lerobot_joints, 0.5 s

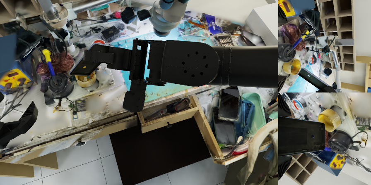R joints -109 -27 114 -107 26 6 18, 493 150 206, 42 74 -52, -35 66 66, 77. L joints 25 9 50 -160 29 61 -35, 365 342 200, 93 -24 -27, -25 -97 0, 94. Camera 153 14 703, 42 1 -91, 3 -100 0
{"right_j1.pos": -109.3, "right_j2.pos": -26.7, "right_j3.pos": 113.9, "right_j4.pos": -107.1, "right_j5.pos": 25.6, "right_j6.pos": 5.7, "right_j7.pos": 18.1, "right_grip.pos": 81, "left_j1.pos": 25.5, "left_j2.pos": 8.9, "left_j3.pos": 50.2, "left_j4.pos": -160.1, "left_j5.pos": 29.3, "left_j6.pos": 60.6, "left_j7.pos": -35.0, "left_grip.pos": 100}

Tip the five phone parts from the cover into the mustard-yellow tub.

{"right_j1.pos": -111.1, "right_j2.pos": -27.8, "right_j3.pos": 108.8, "right_j4.pos": -110.3, "right_j5.pos": 7.7, "right_j6.pos": 12.3, "right_j7.pos": 34.1, "right_grip.pos": 75, "left_j1.pos": 25.5, "left_j2.pos": 8.9, "left_j3.pos": 50.2, "left_j4.pos": -160.1, "left_j5.pos": 29.3, "left_j6.pos": 60.6, "left_j7.pos": -35.0, "left_grip.pos": 100}
